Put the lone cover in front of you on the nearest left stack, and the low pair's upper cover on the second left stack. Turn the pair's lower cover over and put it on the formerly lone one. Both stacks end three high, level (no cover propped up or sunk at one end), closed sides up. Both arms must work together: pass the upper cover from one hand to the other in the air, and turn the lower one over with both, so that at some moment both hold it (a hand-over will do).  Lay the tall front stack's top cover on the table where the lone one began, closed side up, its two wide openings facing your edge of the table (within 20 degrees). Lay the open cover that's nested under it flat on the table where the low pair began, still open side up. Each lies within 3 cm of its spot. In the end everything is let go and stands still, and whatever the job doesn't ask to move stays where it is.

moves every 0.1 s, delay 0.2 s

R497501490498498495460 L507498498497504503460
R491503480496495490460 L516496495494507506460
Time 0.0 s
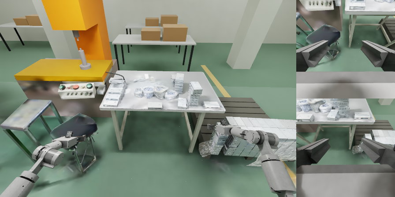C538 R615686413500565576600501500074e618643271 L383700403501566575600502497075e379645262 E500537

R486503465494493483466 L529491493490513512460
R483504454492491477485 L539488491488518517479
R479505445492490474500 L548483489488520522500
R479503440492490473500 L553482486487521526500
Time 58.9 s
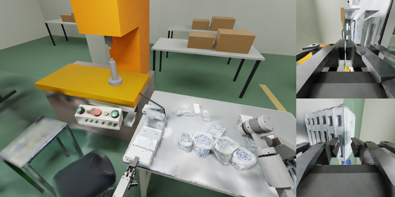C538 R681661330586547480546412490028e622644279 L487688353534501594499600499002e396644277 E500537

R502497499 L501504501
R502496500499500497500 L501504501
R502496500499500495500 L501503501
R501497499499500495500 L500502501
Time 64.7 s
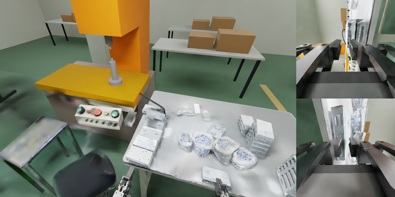C538 R592701329526542587512409540017e637642230 L481688338533501594500600499020e391645269 E500537

R499506498500500500504
R499503498
R500498491499501500520
R500494483498502501518
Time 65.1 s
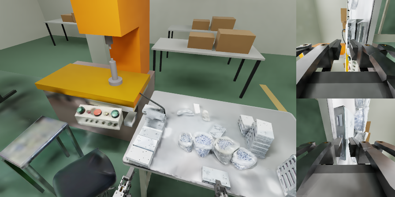C538 R591704328526542587512409540017e636642230 L481688338533501594500600499020e391645269 E500537

R516493477489509502513
R532493475480516504500
R547499481473519506500
R557505487468520507500
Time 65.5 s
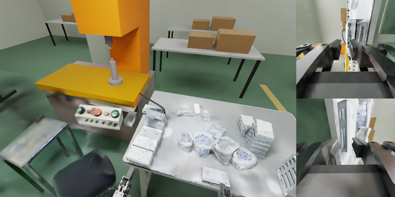C538 R596702321533552579517415549035e636641227 L481688338533501594500600499020e391645269 E500537

R555502497468516509500
R548499503470511511500e510506542
R546490508474505514500e524500546
R544483508476501516500
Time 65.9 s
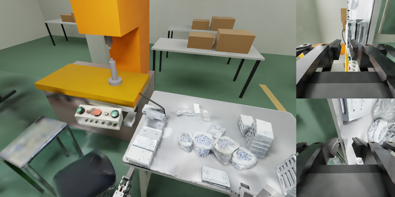C538 R618703316541583537539447575035e638641233 L481688338533501594500600499020e391645269 E500537

R545470507481497518500
R544460505484494519500
R544453501489492517500
R542448500494492514500
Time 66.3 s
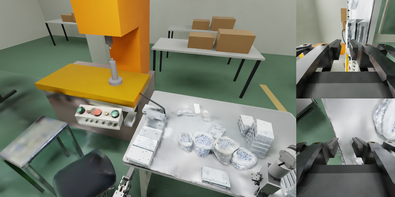C538 R637694318518598507546486588035e652637251 L481688338533501594500600499020e391645269 E500537

R541448495498491510500
R542448494500491508500e547459494
R546452491501493504500e544457488
R550455489501494501500
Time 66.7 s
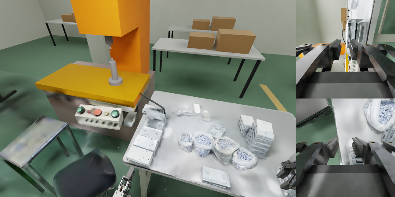C538 R654673318499600500535501594035e671624256 L482688338533501594500600499020e391645269 E500537

R551464487500496499500
R551471487500498497500
R540486490500499497500e516475481
R530498493e509483483
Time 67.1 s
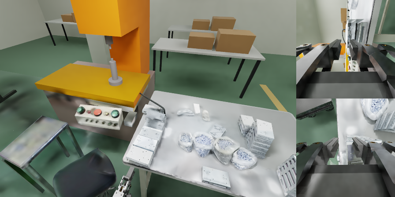C538 R675656313497600501527500596035e685609251 L482688338533501594500600499020e391645269 E500537

R518507495499500499500
R509510497
R503506498
R500502499
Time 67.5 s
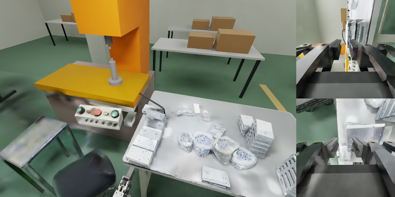C538 R686655311500600501526499597035e689603245 L482688338533501594500600499020e391645269 E500537

hold
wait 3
R504504503500497499500
R507509506500495499500
R505514503500497499489
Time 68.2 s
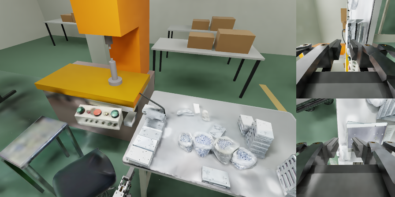C538 R686656311500600500525500597035e688603245 L482688338533501594500600499020e391645269 E500537

R502517501500500499489
R500516500500500500488
R500514500
R500510499500500500490
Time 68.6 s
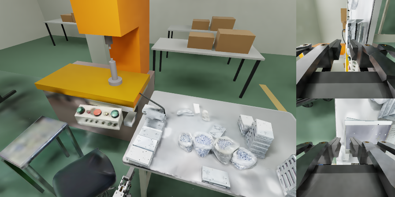C538 R688661312502600500522499598023e688604244 L482688338533501594500600499020e391645269 E500537

R500507499500500500491
R500504500500500500483
R500502500500500500489
hold
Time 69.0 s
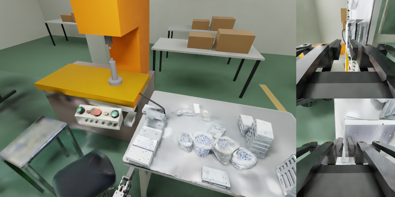C538 R688665312502600501521499598007e686606242 L482688338533501594500600499020e391645269 E500537

hold
R498491500
R496481500
R480479499499495503499
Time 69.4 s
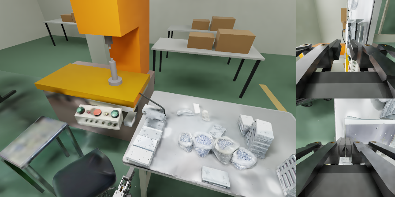C538 R688665311501600500522500598001e686606243 L482688338533501594500600499020e391645269 E500537

R464481498499491505499
R448492496499488508499
R438503494498487509499
R442522491496495508499
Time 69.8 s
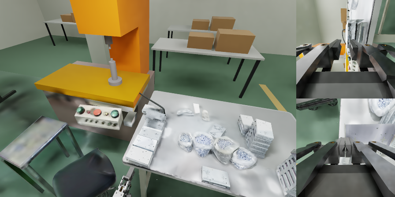C538 R677658311496600499513502599001e687606246 L482688338533501594500600499020e391645269 E500537

R450537489495502506499
R463551488496510500499
R474559488498515494499e473526475
R484561489503516491499e473521464
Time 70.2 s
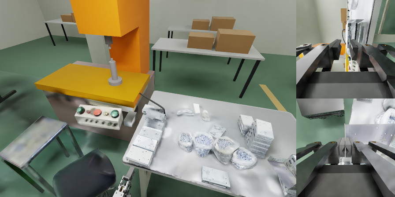C538 R655669307487599493510508599001e680615247 L481688338533501594500600499020e391645269 E500537

R491559491506515488499
R498550496504509492499
R503542502502503497499
R506530504
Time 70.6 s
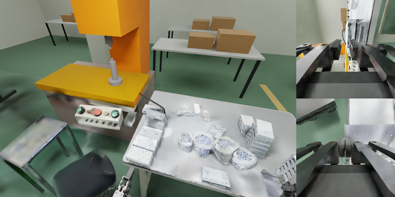C538 R649694303499600499532501595001e668624234 L482688338533501594500600499020e391645269 E500537

R504522504
R502511503
R500503501e504498501
Re505497501
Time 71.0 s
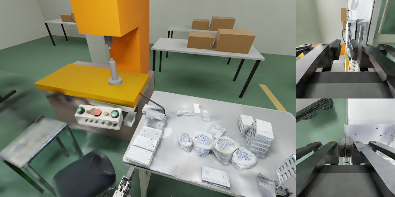C538 R651705305501600500534500594002e664626231 L482688338533501594500600499020e391645269 E500537

hold
hold
hold
R503501503
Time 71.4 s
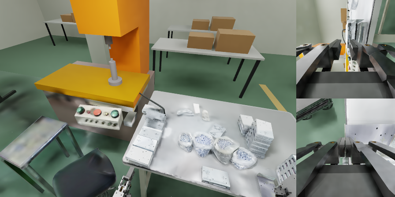C538 R651706305501600500534499594002e665626232 L482688338533501594500600499020e391645269 E500537

R505503507
R505503510
R506503511
R504504508
R502504505
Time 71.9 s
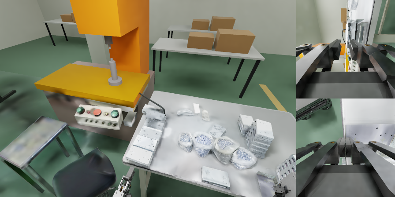C538 R652706308501600500534499594002e665626234 L482688338533501594500600499020e391645269 E500537

R501503503
R501503501
R500502500499500500521
R500501500499500500521
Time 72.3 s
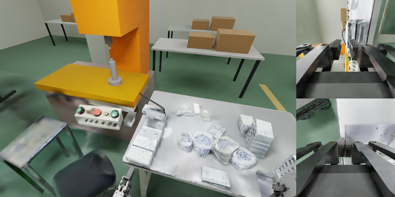C538 R653708310501600500534499594002e666627236 L482688338533501594500600499020e391645269 E500537

R501500500500500500518
hold
hold
hold
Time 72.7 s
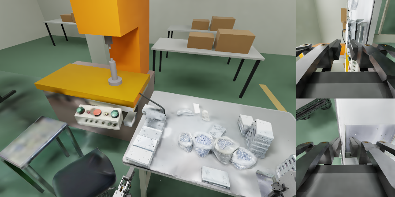C538 R653708310501600500534500594021e666627236 L482688338533501594500600499020e391645269 E500537

hold
R499491499
R498483498
R495472494
R492464490
R491466488
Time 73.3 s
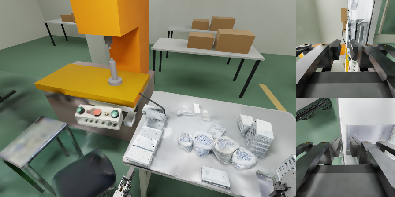C538 R652703309501600499534500594021e667626236 L482688338533501594500600499020e391645269 E500537

R490470487e511490498
R492478489e510491498
R495485492
R497493496
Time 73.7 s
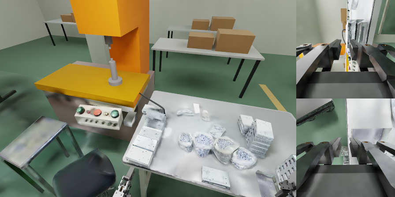C538 R649691305501600500534500594021e670623236 L482688338533501594500600499020e391645269 E500537

R499498498
hold
hold
hold
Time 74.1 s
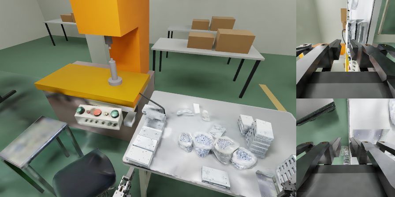C538 R647687303501600500534500594021e671622236 L482688338533501594500600499020e391645269 E500537

hold
hold
hold
hold
